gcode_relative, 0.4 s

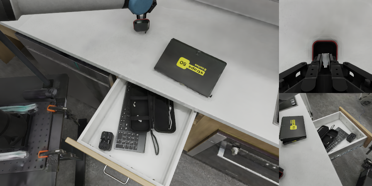R 597 449 77, 0 14 -99, 100 1 1, 16. Camera 531 -243 653, 4 45 -89, 100 -8 0

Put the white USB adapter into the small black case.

G91 G1 X-0.3 Y3.7 Z-22.1 A0.0 B0.0 C0.0 S3.1
